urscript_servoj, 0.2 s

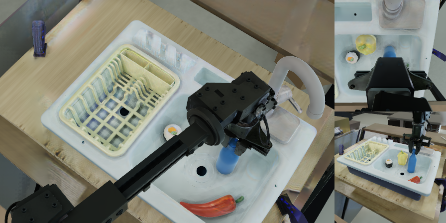R joints -11 17 -13 -1 83 -12, 371 -76 103, 1 -1 -100, 2 -100 1, 14. Camera 113 -144 710, 35 27 -90, 61 -80 0
servoj([-0.1872, 0.3033, -0.2271, -0.0211, 1.4490, -0.2140])
rq_move(189)

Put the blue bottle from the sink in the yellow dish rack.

servoj([-0.1865, 0.2953, -0.3435, -0.0225, 1.5786, -0.2166])
rq_move(255)
